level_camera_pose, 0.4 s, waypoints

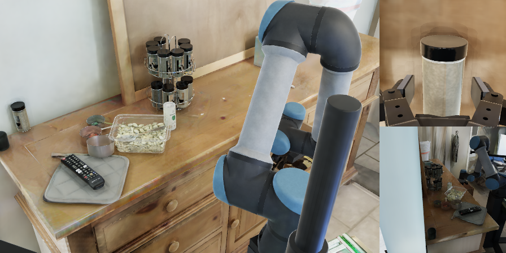R 321 1003 1168, -9 99 11, -77 0 -64, 56. Camera 1083, 0 57 82, 100 0 0
R580751542491599511423500436056

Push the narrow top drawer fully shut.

R584721538491599511423500436056
